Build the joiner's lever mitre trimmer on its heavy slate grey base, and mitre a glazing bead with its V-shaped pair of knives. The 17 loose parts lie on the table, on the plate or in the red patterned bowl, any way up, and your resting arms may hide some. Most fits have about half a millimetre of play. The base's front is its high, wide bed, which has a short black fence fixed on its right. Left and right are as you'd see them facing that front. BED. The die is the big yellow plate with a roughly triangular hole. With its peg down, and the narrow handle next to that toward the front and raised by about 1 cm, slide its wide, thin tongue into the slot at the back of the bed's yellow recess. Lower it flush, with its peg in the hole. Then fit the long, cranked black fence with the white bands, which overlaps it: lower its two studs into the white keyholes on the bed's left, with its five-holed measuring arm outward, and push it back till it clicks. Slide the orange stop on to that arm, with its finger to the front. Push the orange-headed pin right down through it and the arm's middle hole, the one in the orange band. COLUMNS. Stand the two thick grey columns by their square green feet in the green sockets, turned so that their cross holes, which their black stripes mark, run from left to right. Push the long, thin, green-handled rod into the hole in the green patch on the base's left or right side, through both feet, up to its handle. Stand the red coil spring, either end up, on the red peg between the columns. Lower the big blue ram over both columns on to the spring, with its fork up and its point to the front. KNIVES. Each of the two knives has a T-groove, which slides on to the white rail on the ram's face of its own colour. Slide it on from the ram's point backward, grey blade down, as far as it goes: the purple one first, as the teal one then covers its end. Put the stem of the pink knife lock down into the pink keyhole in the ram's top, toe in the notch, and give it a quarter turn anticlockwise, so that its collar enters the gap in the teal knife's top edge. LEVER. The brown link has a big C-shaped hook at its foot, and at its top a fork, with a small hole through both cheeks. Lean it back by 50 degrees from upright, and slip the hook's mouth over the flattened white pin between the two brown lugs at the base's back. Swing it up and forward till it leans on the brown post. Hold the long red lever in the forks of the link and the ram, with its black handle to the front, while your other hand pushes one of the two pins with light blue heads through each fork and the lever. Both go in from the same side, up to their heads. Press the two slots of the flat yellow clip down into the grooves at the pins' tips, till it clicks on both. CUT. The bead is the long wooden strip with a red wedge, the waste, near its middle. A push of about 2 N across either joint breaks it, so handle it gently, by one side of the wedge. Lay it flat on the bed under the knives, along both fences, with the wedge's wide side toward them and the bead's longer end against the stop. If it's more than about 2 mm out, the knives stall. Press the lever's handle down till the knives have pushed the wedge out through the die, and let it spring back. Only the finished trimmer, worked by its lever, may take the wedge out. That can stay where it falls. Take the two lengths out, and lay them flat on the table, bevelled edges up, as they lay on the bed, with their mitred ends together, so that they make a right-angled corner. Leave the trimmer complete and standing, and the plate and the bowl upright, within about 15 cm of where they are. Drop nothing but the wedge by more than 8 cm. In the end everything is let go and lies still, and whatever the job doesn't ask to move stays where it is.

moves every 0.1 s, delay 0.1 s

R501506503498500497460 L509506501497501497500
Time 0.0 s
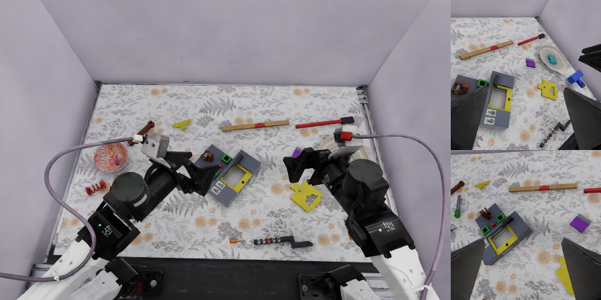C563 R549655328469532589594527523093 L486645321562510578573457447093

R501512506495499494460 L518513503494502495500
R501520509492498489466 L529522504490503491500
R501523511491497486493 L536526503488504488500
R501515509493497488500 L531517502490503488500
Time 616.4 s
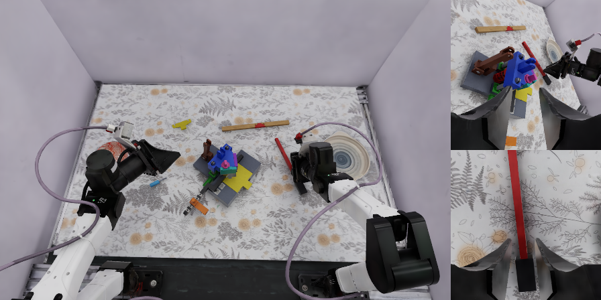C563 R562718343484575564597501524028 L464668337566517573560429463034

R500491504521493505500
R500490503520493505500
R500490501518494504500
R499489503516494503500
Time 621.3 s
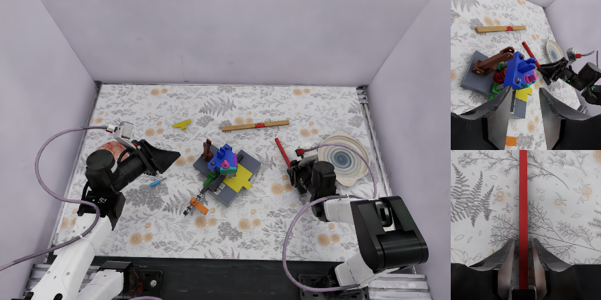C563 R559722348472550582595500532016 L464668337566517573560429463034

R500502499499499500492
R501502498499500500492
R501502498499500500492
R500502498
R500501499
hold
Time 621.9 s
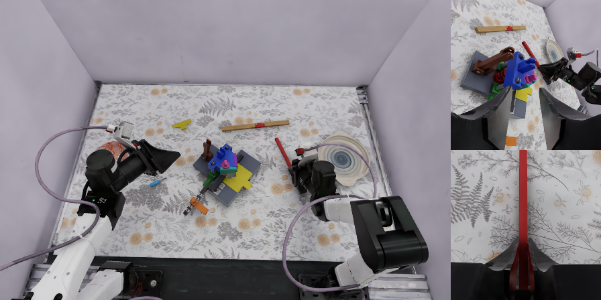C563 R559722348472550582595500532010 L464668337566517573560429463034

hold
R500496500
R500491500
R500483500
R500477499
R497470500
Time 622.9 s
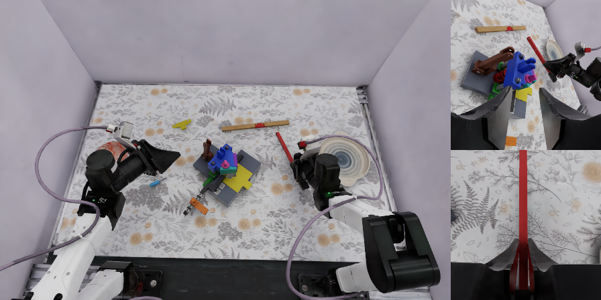C563 R558712350472550582594500533010 L464668337566517573560429463034

R455462507493488503492
R447459502492486503492
R444458497490485503492
R444460488488484503492
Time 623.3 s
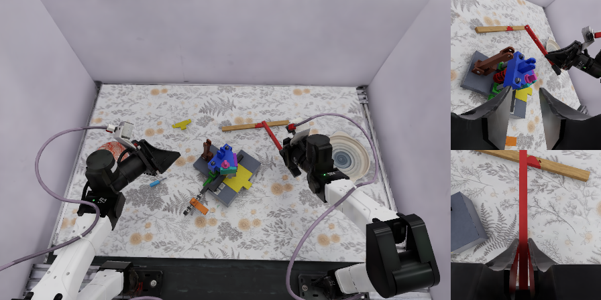C563 R545699356461552576590503544010 L464668337566517573560429463034

R445462483487484503492
R449469476486485502492
R453476472484485501492
R458482470484486500492
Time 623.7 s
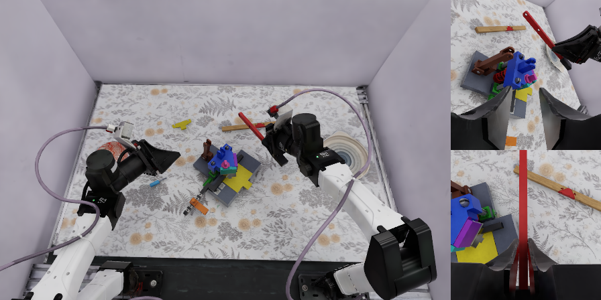C563 R528683355448554566582508557010 L464668337566517573560429463034

R463483469485487500492
R469486469487489499492
R472487470488490499492
R476490472490491500492
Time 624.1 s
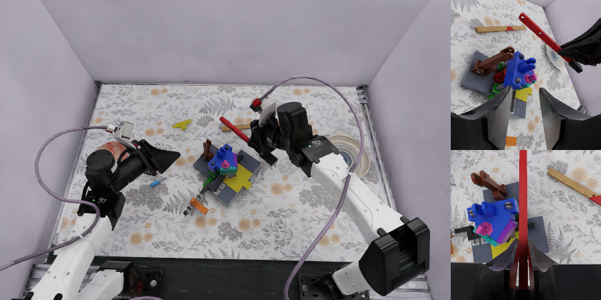C563 R516675349440559554574515566010 L464668337566517573560429463034

R478491474491492500492
R482494476492493500492
R482494478492493500492
R484498481494494500492
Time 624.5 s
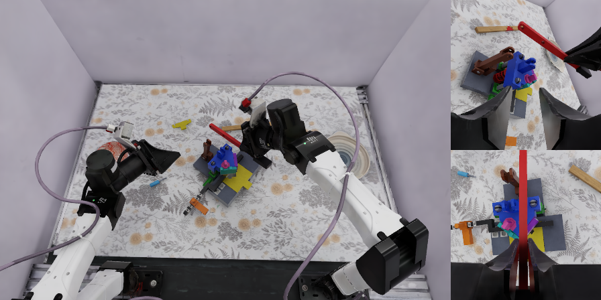C563 R510672343437563545569519570010 L464668337566517573560429463034

R486501483494495500492
R491506486495496500492
R494508489497497501492
R495506493498498501492
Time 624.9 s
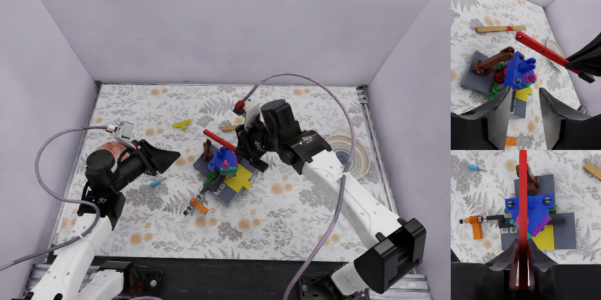C563 R507672340435565540566521572010 L464668337566517573560429463034

R498508495
R499509496
R499510497
R499510497
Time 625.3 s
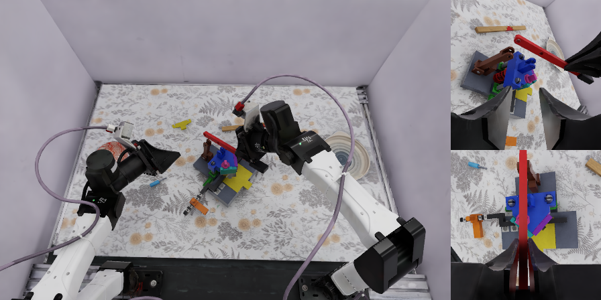C563 R507673339435565539566522572010 L464668337566517573560429463034

R499508498
R498506498
R498504499
R498500499
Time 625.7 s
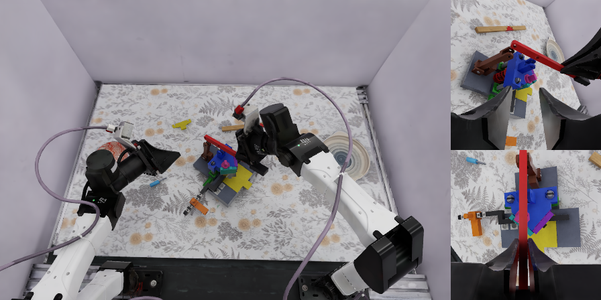C563 R508676339436566538566523572010 L464668337566517573560429463034

R498500499
R498500499
R498500498
R498499498
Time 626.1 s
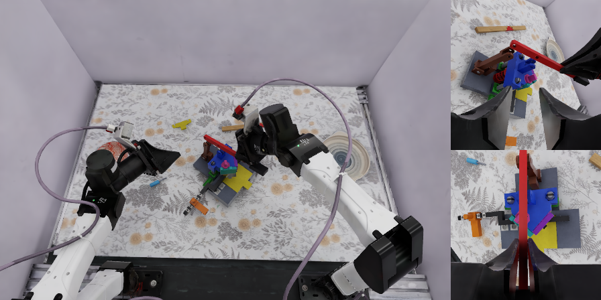C563 R507676339435566538566523572010 L464668337566517573560429463034

R499498499
R499496500
R500496500
R500495500
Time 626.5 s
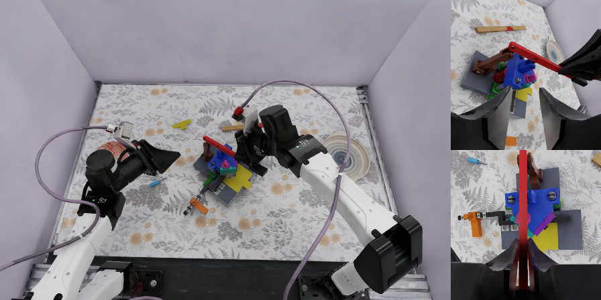C563 R507677338434565538565524572010 L464668337566517573560429463034

R501496499
R501496499
R501497499
hold
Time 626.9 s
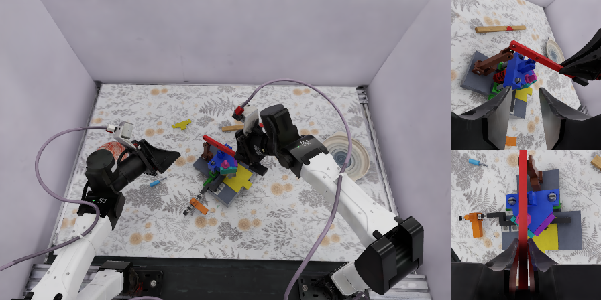C563 R507676338434565538565523573010 L464668337566517573560429463034

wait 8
R500502500
R501503500499501500492
R501504500
R501505500
R501505499
R501504500
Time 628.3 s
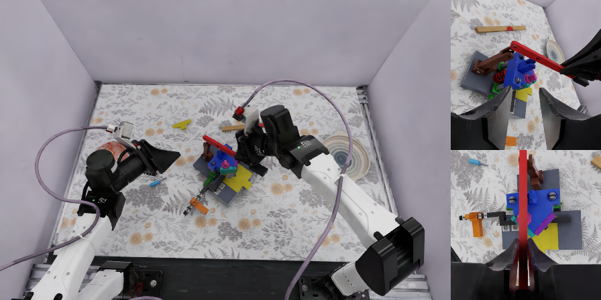C563 R507676338434565538565523573010 L464668337566517573560429463034

R501503500
R500502501
R499502500
R499501500
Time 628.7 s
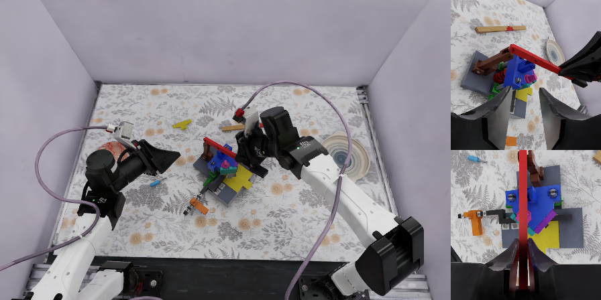C563 R507677338434565537565524572010 L464668337566517573560429463034

R500501500
R500502500
R500502499500501502492
R500503499
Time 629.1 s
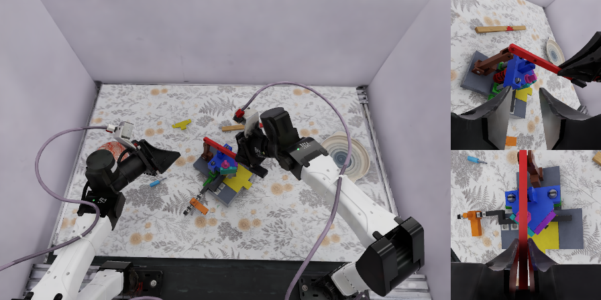C563 R507678338434565538565523573010 L464668337566517573560429463034

R501503500
R501503500
R501503501
R502503501
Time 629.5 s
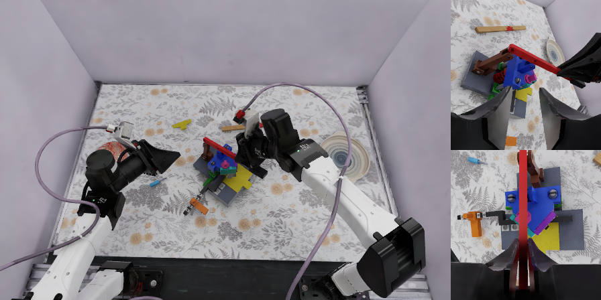C563 R507678338433564538564524573010 L464668337566517573560429463034

R503504501
R503504502
R501504500501500498492
R500504499503499496492
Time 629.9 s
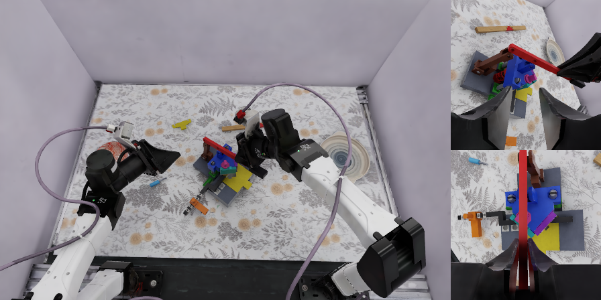C563 R507678338433564538564524573010 L464668337566517573560429463034

R500504498505499495492
R502505500507499494492
R501504499508499493492
R501504499509498493492
